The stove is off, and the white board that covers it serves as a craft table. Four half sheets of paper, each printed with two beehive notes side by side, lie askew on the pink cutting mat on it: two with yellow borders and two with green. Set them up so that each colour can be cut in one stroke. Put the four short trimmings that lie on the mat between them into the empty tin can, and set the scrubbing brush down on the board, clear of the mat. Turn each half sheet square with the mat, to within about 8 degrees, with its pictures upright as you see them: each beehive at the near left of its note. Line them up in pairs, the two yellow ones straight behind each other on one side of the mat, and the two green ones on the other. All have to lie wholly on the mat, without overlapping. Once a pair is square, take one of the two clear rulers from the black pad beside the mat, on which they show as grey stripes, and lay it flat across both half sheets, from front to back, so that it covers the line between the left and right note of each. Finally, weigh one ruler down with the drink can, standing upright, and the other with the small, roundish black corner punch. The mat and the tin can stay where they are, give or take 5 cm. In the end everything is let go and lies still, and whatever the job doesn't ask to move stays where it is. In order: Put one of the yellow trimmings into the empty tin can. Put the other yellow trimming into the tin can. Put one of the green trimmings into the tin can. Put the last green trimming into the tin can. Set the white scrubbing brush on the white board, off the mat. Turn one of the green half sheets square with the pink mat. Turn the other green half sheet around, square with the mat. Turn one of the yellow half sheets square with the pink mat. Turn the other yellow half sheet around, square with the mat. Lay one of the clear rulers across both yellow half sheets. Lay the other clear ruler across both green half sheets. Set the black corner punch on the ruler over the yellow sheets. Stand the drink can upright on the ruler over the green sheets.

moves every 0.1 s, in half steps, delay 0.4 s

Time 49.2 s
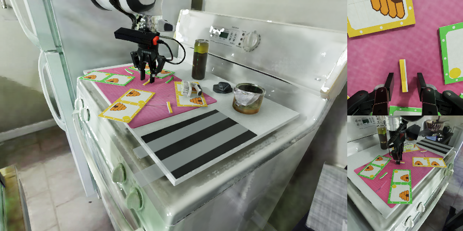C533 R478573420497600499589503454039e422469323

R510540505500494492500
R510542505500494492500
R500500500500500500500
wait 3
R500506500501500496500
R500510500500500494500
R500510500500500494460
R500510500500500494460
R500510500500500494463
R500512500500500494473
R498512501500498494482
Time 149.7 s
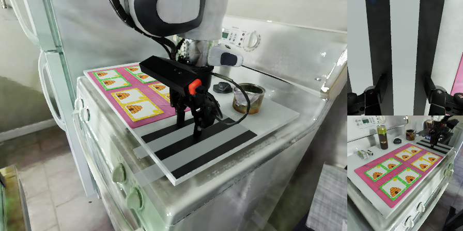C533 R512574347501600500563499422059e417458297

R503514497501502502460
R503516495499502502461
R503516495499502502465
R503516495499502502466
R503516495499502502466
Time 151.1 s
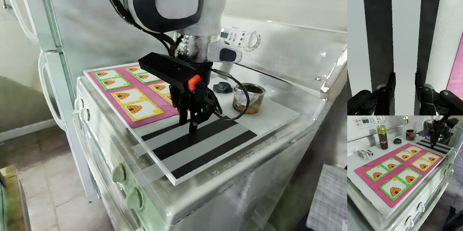C533 R511570350501600501564500423034e415458297

R419498654494514502490
R448512623494512502490
R471522596495510504490
R492532559495510504490
R504536536497508503490
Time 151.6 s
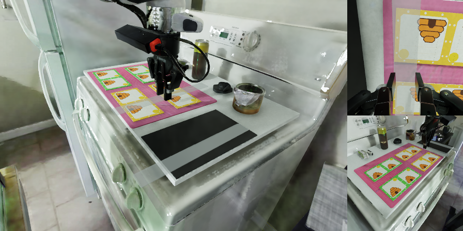C533 R492563378502600502561501421034e411457299

R507532525498508501490
R504526520500506500490
R501518518500506500490
R501514516500506500490
R498506515501506502490
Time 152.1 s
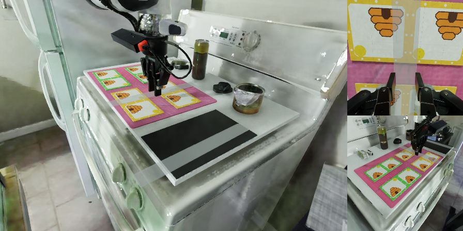C533 R488570388501600500559499419034e414459306

R498506515501506502490
R498506515501506502490
R498506515501506502490
R498506515501506502490
R498506515501506502490
R498506515501506502490
R498506515
R498506513
R498506513
R499506511
R499506511
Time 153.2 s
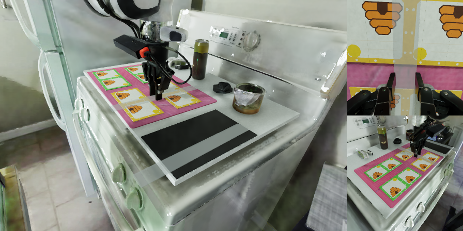C533 R488572389501600500558499419034e415460307

R499506511
R499506511501502502514
R499506511501502502514
R510474491501502502526
R521440471501502502520
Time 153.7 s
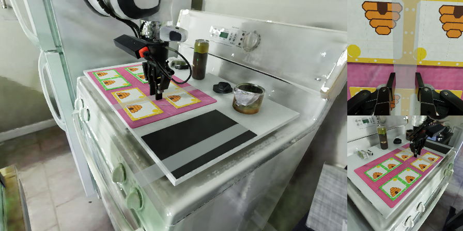C533 R488572389501600500557499418034e415460308

R547432424501500502512
R563438380
R575454348501494502500
R575468333499492502500
R566478329499492502500
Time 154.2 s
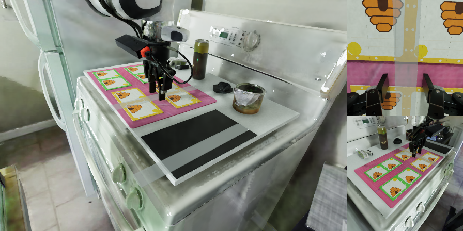C533 R491570388501600500556499417059e416460307

R560482333499490502500
R558484338499490502500
R558486340501490502500
R553504352501490502500
R547520366501490502500
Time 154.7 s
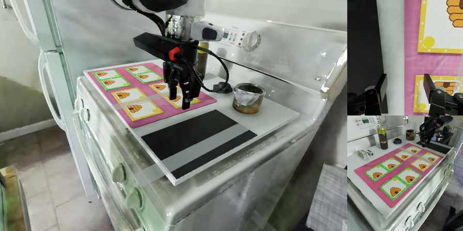C533 R509567362501600500557499418059e416458300

R527518413501492502500
R510514455502494501500
R499504488502494501500
R494496500504494501500
R494492500504496499500
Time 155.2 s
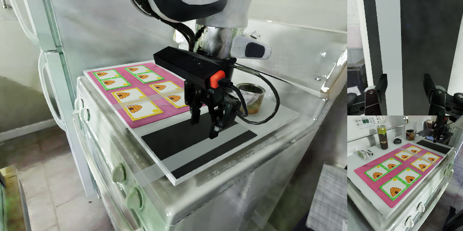C533 R522569335501600499559499419059e418458296

R494490502504496499500
R494492500
R491492498
R491492498
R493494496
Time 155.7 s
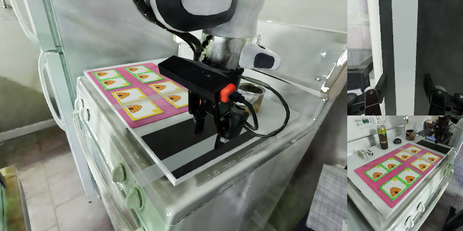C533 R523570333500600498560499420059e419459296

R495496497
R497500497
hold
hold
hold
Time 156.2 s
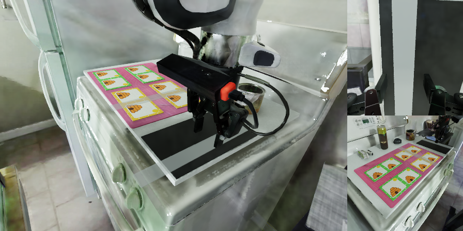C533 R522569334501600500561499421059e419458295

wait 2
R502510501
R503520503
R503528503
R503534503
R505532503
R505530503
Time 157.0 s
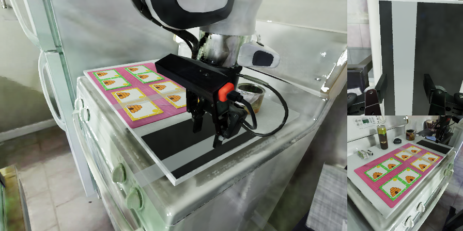C533 R521569333501600500561500421059e418458295

R507522502
R507514502
R505510503
R505508503
R505508503501500502460
